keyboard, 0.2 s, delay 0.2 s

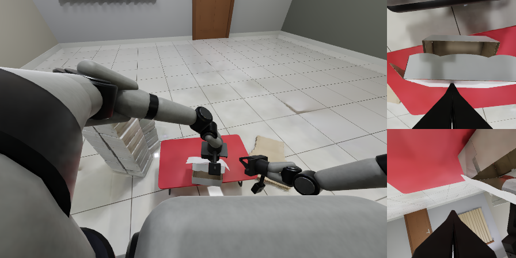R 217 529 329, -47 57 68, -88 -31 -35, 0. L 84 522 321, 1 100 1, -100 1 10, 0. Base. Camera 660, 0 71 70, 100 0 0

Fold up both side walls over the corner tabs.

R> d1 f2 w1 k3 e1 l1 L> f6 s4
